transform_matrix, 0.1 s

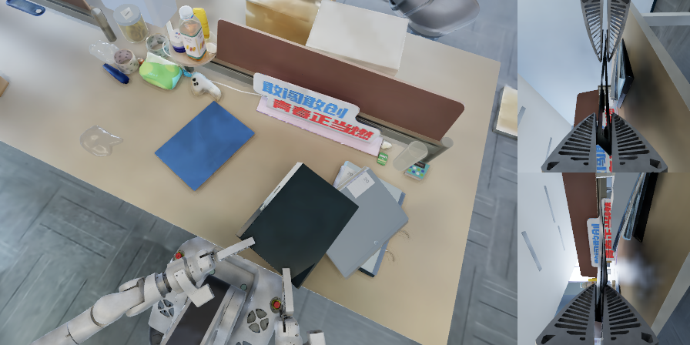R 256 -193 105, 90 43 3, 1 5 -100, 10. L 289 -62 114, 77 -64 -3, -1 5 -100, 25. Base. Camera 212 -126 949, 32 14 -93, 41 -91 0
right matrix: 0.435 0.011 0.901 0.256 -0.900 0.050 0.434 -0.193 -0.040 -0.999 0.032 0.105; gripper: 0.010
left matrix: -0.641 -0.007 0.768 0.289 -0.767 0.046 -0.640 -0.062 -0.031 -0.999 -0.035 0.114; gripper: 0.025
base: 0.000 0.000 0.000

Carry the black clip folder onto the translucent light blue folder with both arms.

right matrix: 0.401 0.012 0.916 0.267 -0.914 0.070 0.399 -0.216 -0.059 -0.997 0.039 0.104; gripper: 0.000
left matrix: -0.669 -0.005 0.743 0.305 -0.742 0.070 -0.667 -0.086 -0.048 -0.998 -0.050 0.116; gripper: 0.000
